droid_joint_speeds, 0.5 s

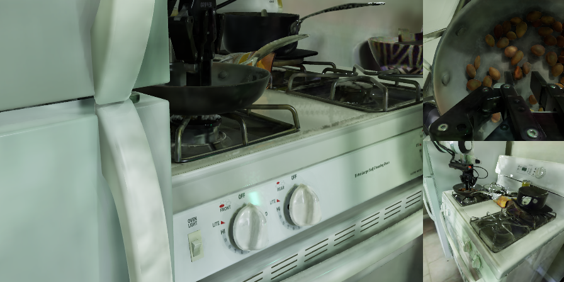R joints 15 22 18 -101 -7 121 10, 554 329 72, -1 1 -100, -41 91 1, 28. Camera 57 775 194, 69 -66 -30, -69 -73 0

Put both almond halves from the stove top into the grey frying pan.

[0.01, -0.11, 0.01, 0.21, 0.04, -0.32, -0.02, 0.57]
